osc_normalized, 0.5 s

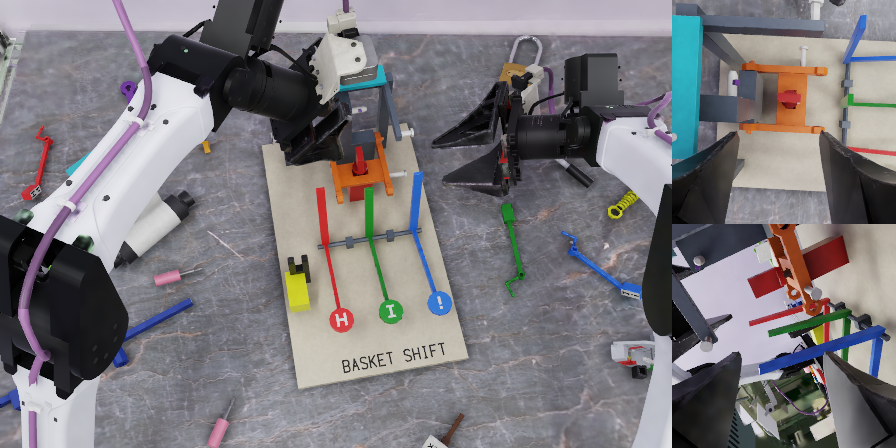R 449 -131 121, 19 91 -36, -33 -29 -90, 60. L 458 19 175, 19 -74 -65, -97 -23 -2, 59. Camera 5 6 868, 42 1 -91, 0 -100 -1

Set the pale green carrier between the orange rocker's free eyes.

[0.000, 0.000, 0.000, 0.000, 0.000, 0.000, -0.37, -0.085, 0.349, -0.018, 0.120, 0.181, 0.344, -0.35]
